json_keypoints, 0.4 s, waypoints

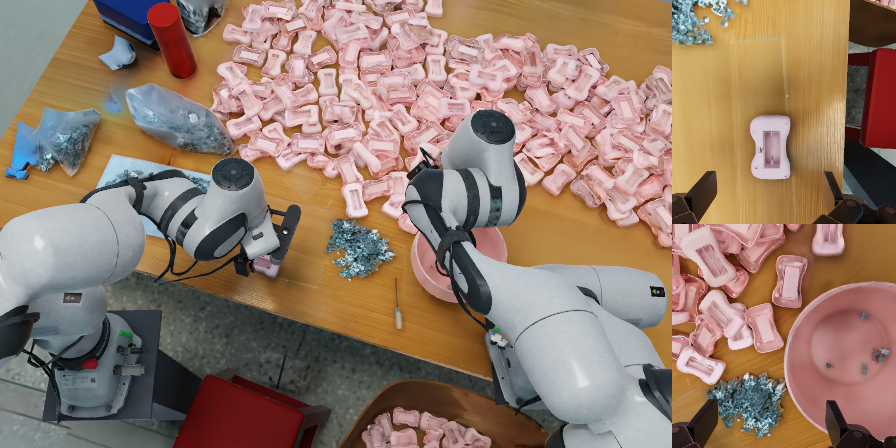R 235 -247 202, 7 10 -99, -73 -68 -12, 89. L 179 122 104, -2 -1 -100, -95 32 2, 89. Camera -264 -29 1292, 39 -2 -92, -2 -100 1
{"right": {"points": [226.6, -259.2, 321.5, 275.1, -210.5, 208.9, 195.5, -284.3, 195.8]}, "left": {"points": [181.9, 122.2, 223.7, 127.6, 138.8, 104.8, 230.8, 104.4, 102.6]}}

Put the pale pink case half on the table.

{"right": {"points": [233.7, -260.8, 325.7, 280.9, -215.8, 211.0, 201.7, -291.0, 201.3]}, "left": {"points": [184.9, 122.1, 236.8, 133.2, 139.0, 116.6, 237.5, 105.6, 116.9]}}
